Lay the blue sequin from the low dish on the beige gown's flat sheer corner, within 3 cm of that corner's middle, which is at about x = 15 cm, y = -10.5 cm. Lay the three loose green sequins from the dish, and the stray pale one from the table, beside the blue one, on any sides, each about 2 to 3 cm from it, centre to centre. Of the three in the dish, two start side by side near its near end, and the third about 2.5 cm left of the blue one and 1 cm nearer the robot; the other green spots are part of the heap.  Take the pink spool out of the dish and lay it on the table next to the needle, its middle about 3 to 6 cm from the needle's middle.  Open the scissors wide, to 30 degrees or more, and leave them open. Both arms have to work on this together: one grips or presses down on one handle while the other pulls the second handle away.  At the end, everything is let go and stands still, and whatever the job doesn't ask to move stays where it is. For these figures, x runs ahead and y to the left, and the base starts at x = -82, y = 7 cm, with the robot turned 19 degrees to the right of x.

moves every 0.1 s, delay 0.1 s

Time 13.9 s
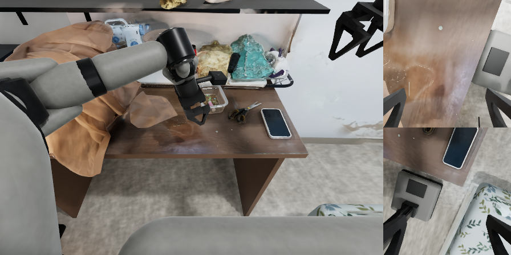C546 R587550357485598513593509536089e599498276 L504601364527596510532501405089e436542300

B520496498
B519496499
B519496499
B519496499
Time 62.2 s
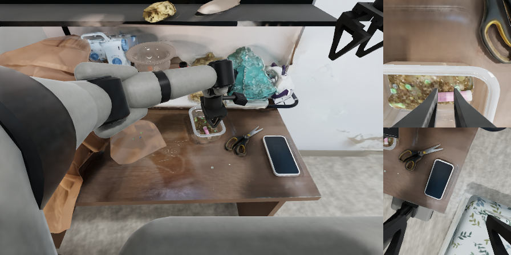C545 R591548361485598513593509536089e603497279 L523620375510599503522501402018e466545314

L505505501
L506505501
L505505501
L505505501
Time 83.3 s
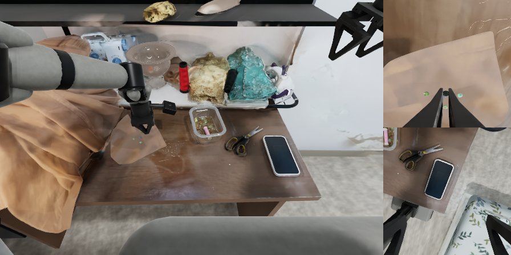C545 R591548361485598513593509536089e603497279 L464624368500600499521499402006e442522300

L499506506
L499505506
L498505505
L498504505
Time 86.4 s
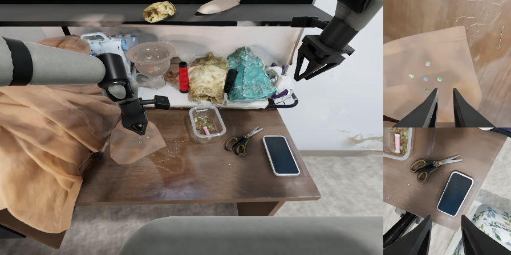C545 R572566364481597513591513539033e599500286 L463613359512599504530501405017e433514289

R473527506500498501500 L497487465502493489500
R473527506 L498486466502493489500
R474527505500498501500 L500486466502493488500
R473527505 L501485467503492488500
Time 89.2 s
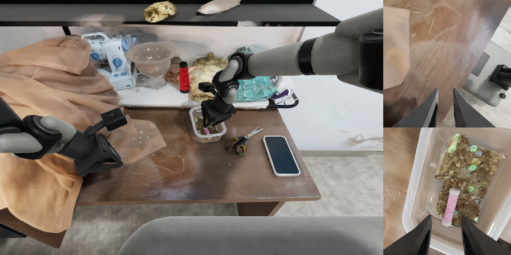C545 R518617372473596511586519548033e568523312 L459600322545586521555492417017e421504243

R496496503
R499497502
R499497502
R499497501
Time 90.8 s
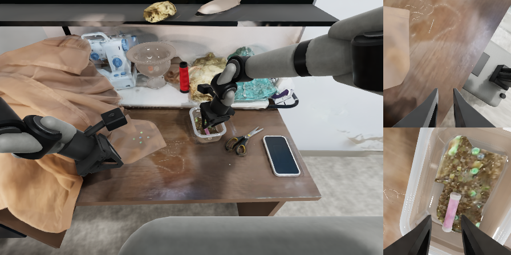C545 R517619373473595512586519548033e566524312 L459600322545586521555492417017e421504243

R502509498
R501508498e495501500
R501508498e494501501
R500507499
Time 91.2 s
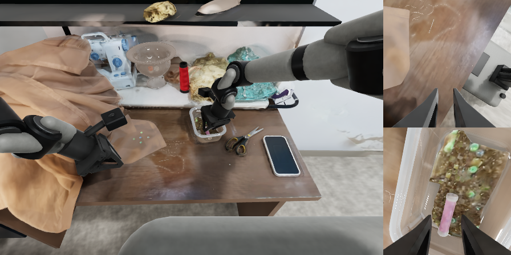C545 R519624372474596511586518548033e565525313 L459600322545586521555492417017e421504243

R498503502
R499504501
R499505499
R500505498
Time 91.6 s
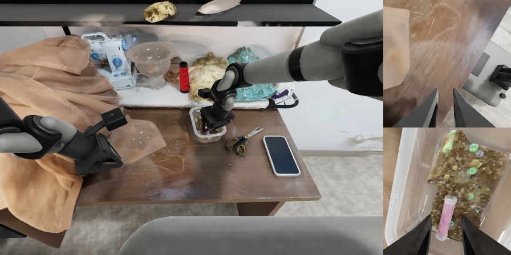C545 R518624373473596512586518548033e564526313 L459600322545586521555492417017e421504243

R500505499
R500504499
R500504499
R500504498
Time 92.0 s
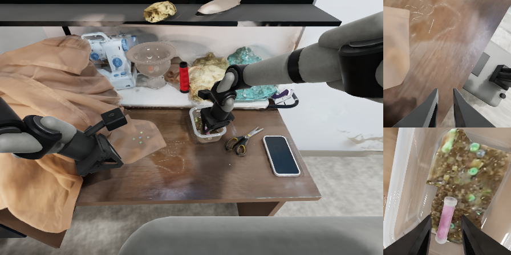C545 R518625373473595512586519548033e564526313 L459600322545586521555492417017e421504243

R500504498
R501504498
R501504499
R501505498
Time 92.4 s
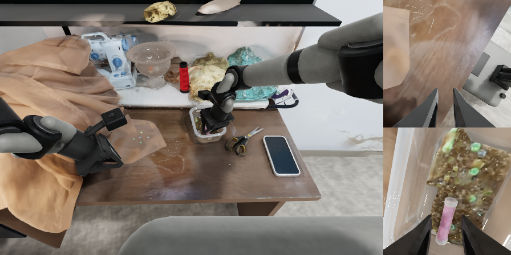C545 R518625373473595512586519548033e564527313 L459600322545586521555492417017e421504243

R501505498
R501505498
R500504498
R500504499
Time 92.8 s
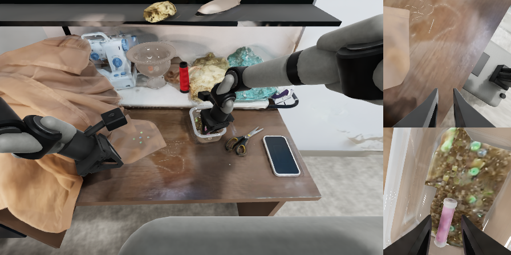C545 R518626373473595512586519548033e564527313 L459600322545586521555492417017e421504243

R501504499
R501505498
R501505498
R501505498
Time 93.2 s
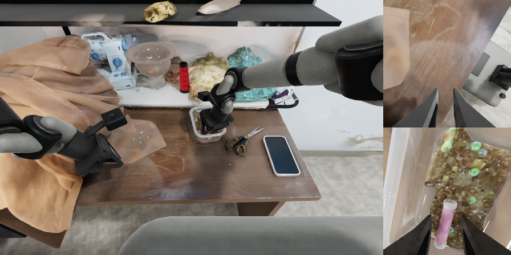C545 R518627373472595512586519548033e564528313 L459600322545586521555492417017e421504243

R500500500
hold
hold
hold
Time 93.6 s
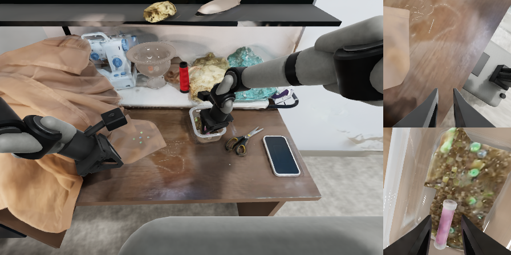C545 R517626374472595512586519548033e563528313 L459600322545586521555492417017e421504243

R500500499500500500476
R500500499500500500476
R500500499500500500488
hold
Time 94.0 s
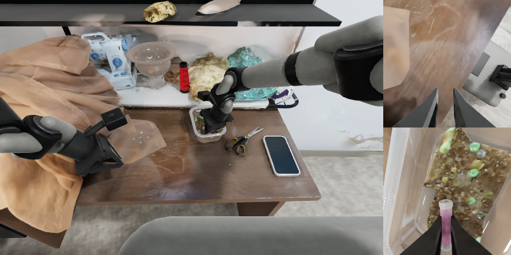C545 R517626374473595512586518548009e563528313 L459600322545586521555492417017e421504243

hold
hold
R500493499
R500487499
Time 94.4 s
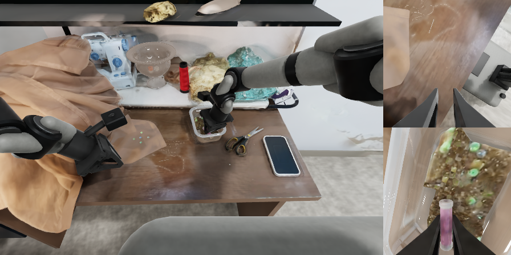C545 R517627373472595512586519548013e564527313 L459600322545586521555492417017e421504243

R500474501
R502462504501501500506
R502458506
R502461505
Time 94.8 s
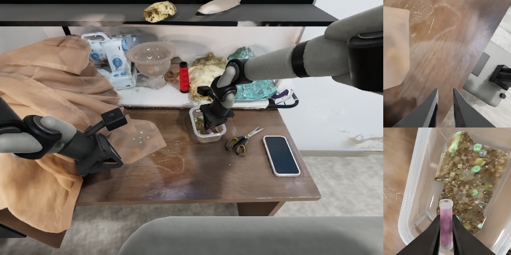C545 R517616373471595511585520548013e565522312 L459600322545586521555492417017e421504243

R502477503
R501488503
R501495502
R501496501
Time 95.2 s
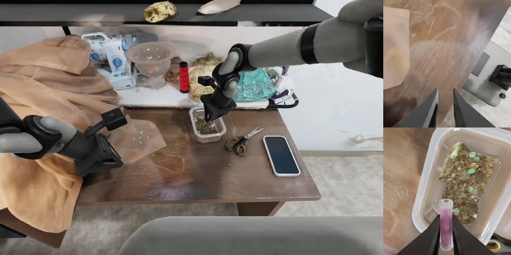C545 R517611373472595512586519548013e566518311 L459600322545586521555492417017e421504243

R501497501
R501497501
R501497501
R500497501
R500498501
R500498501
R500498501
R500498501
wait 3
R491500491500491500500
R482500481500483500500
R476501474499479500500
R477502474499479499500
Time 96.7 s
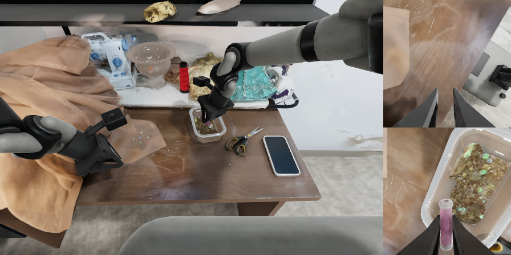C545 R512610369470595508576519562013e565516310 L459600322545586521555492417017e421504243

R479503474499479499500
R478502474499479500500
R478502474499479500500
R478502474500479500500e495498500
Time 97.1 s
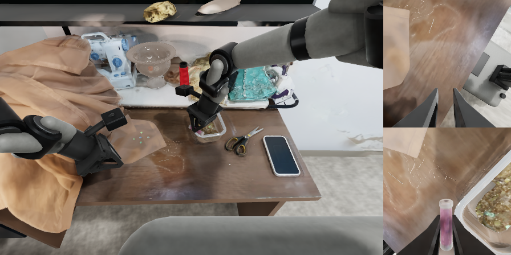C545 R505611360470595500559519579013e563514310 L459600322545586521555492417017e421504243

R477502474500479500500e495499501
R475502474499479501500
R476503474498479501500
R475503474499479501500
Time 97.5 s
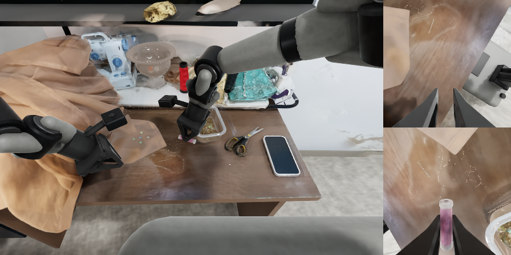C545 R497612351472596492535518592013e560513310 L459600322545586521555492417017e421504243

R476507472499486500500
R476510470499493500500
R478511472499496500500
R480517474
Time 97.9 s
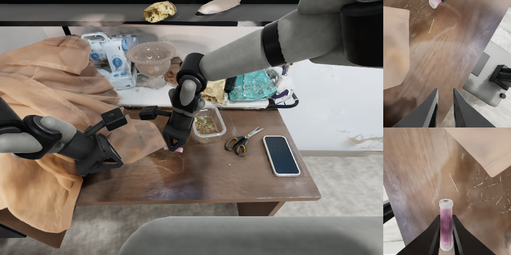C545 R486613340473595488518518597013e555514310 L459600322545586521555492417017e421504243

R482520477
R484521478e494521507
R490514485e498516505
R495514491
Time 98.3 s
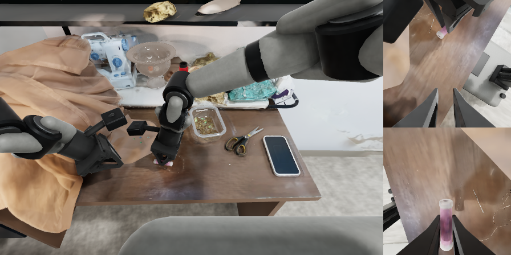C545 R481619334473595487518518597013e552519312 L459600322545586521555492417017e421504243

R498514497
R498515496
R500514497
R500512497
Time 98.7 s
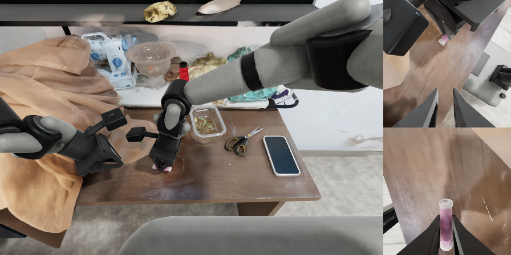C545 R480624333474595486518519597013e551523313 L459600322545586521555492417017e421504243

R500511498
R500511498
R500509498
R500507498
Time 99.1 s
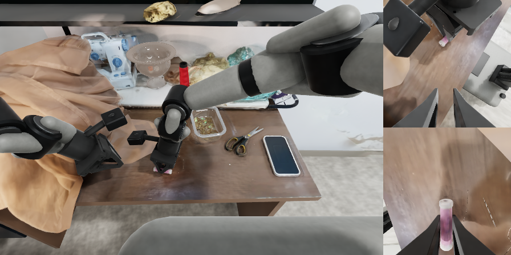C545 R480627332474595486518519597013e551525313 L459600322545586521555491417017e421504243

R500507498
R501507498500500500514
R500505498500499500514
R500503498500499500510
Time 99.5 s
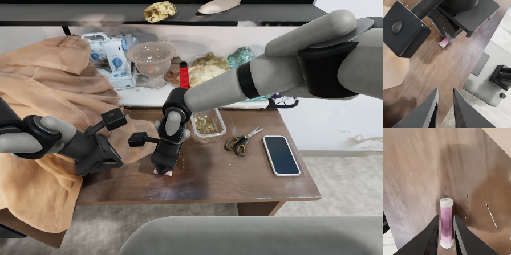C545 R480628333474595486518519597020e551526313 L459600322545586521555491417017e421504243

R500503498
R500503497
R500503497
R500502498
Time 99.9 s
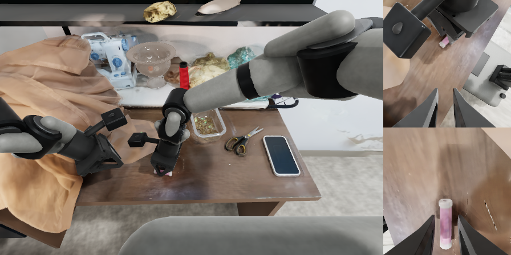C545 R480629332474596486518519597025e550526313 L459600322545586521555492417017e421504243

hold
hold
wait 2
R500484499
R500469499
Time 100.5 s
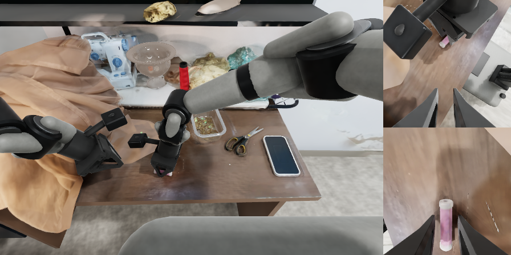C545 R480629332474596486517518597025e550526313 L459600322545586521555491417017e421504243

R499465501
R504464506500502500500
R511464504
R509470505499502500500
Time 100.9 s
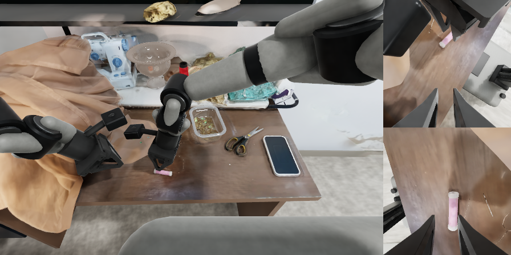C545 R480617332473595486517519597025e553519312 L459600322545586521555491417017e421504243

R514481507497507500500e518493499 L514501507502497500484
R521489506493511501500e523500500 L528503513503495499483
R523494506493511501500 L532503511502496498495
R526496508494512500500 L530505510502495499500
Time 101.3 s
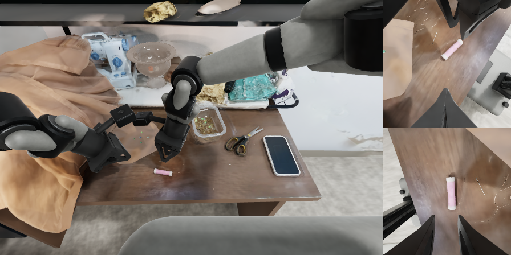C545 R486611334471594483526525593025e559515311 L466600326546585527558494419000e421505247

R527496506492513500500 L530506513503494499500
R525497506493511501500 L529505510502496499500
R527497508493511501500 L531505510502496498500
R528497507492512501500 L532504513503494498500
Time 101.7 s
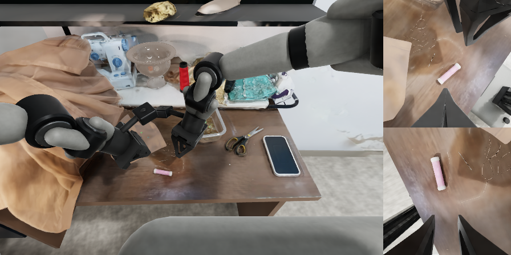C545 R497610337467592479540534585025e567516310 L477602332544583535565497424000e421508258

R526498507493511500500 L530505510502495498500
R527498508493512500475e521505497 L533504510503496498500
R528497507492512501475e522506497 L533504514503494498500
R526497507493511501488 L532504512503496498500
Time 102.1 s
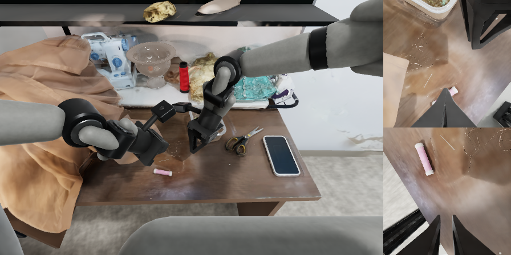C545 R506610340464590476551541576006e573516309 L487603336543581541570499429000e421511267

R527497508493512501500 L531505512503496498500
R526496508492513502500 L531505513503494498500
R524496508493511502500 L527505514503494498500
R526496509493511501500 L529505512502495498500
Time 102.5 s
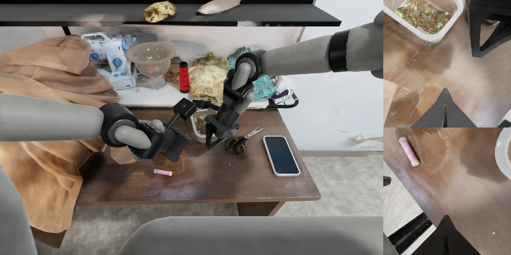C545 R518611343458587473563549561000e580518307 L502605341544576548575498434000e429514282

R526495508492512501500 L529504516504494500500
R524496507493512501500 L531491525508497502500e575456536
R525497508493512501500 L537489526509498501500
R526496508492512502500 L534499519506495499500
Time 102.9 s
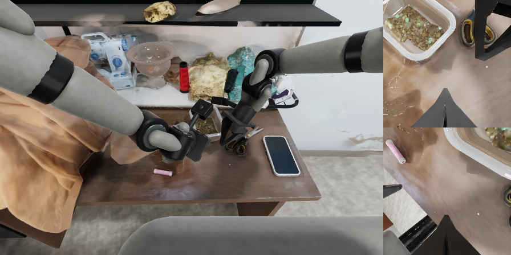C545 R527610346454584472570554548000e583519306 L512607346541574553580499440000e449504294

R524496508494511502500e512507497 L525506512504496501500
R525496507493511501500e512507497 L531503514504497500500
R528497507492512501500 L530505519505495500500
R526498507493511501500 L523506517504495500500
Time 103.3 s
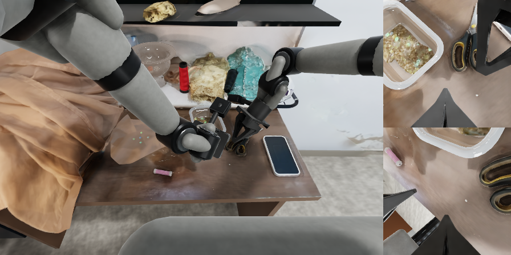C545 R536610349448580471574559531000e587521305 L524609351538571559584500446000e469503301

R526499508493513501500 L523509512
R527499509491515501500 L519512514
R518498506494510501500 L510509512
R504507503496505501500 L511511509
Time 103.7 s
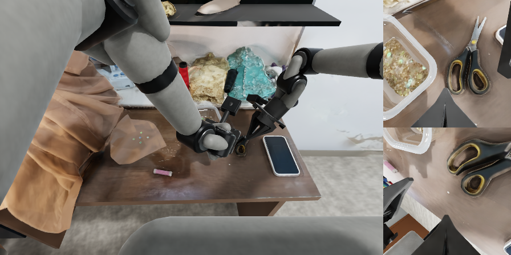C545 R548611353443578473578561511000e588524306 L531612357537569563585502448000e480506304

R494513502497503502500 L511513510
R495515501497503502500 L510513510
R495512499 L507510506
R492507501 L505509505
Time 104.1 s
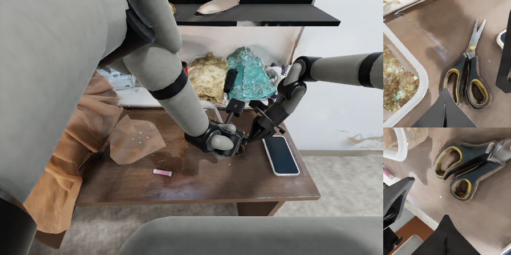C545 R548617352441576472578562504000e586529307 L536617360537569562585501448000e483512307

R491505501 L504507506
R493505502 L504506505
R495505502 L503505504
R496505502 L503504504
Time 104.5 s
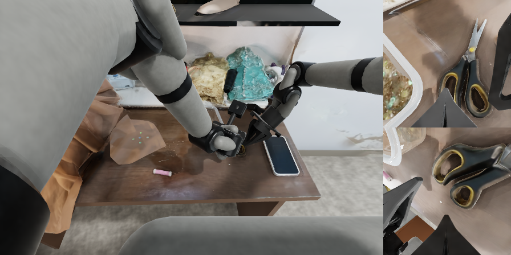C545 R546619352441575472578563504000e585531308 L537619362537569562585501448000e484515308

R495505502 L503504505
R495504502 L503504505
R497501502e495497501 L502503503
R498498502e496495501
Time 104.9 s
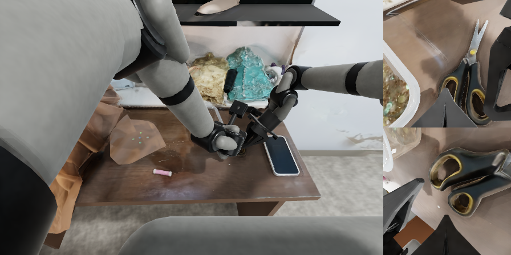C545 R545622352441575472578563504000e584532309 L538620363537569563585501448000e485516308

R499497501
R498494504
R499495503
R499495503
